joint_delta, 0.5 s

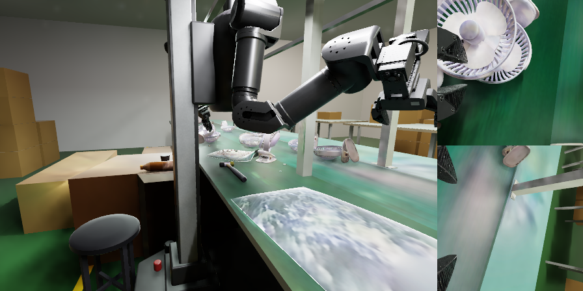R joints 4 -6 -46 -130 32 46 93, 378 -437 210, 75 32 -58, 39 -92 0, 92. L joints 116 39 60 -125 77 11 15, 50 640 105, 32 39 -86, 33 -90 -29, 29. Camera -282 -860 264, 26 95 -18, 96 -26 -1

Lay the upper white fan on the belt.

L468545474537508497516497
